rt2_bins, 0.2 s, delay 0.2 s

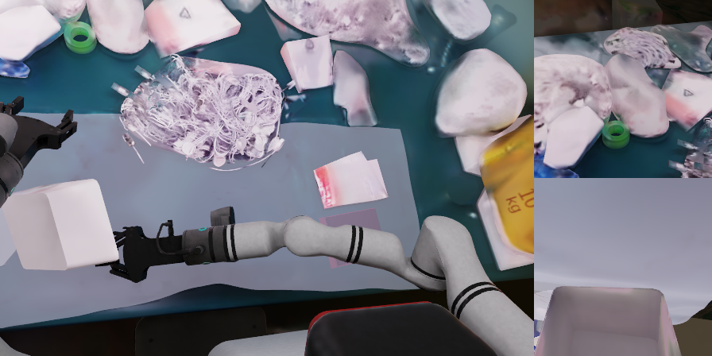R 211 246 134, -3 93 -36, -99 -8 -14, 12. L 419 328 225, 78 -21 -60, -26 -97 0, 64. Camera 153 197 858, 24 -30 -92, -8 -95 29

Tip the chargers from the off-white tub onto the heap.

0 129 132 123 128 128 126 255 128 128 128 128 128 128 0
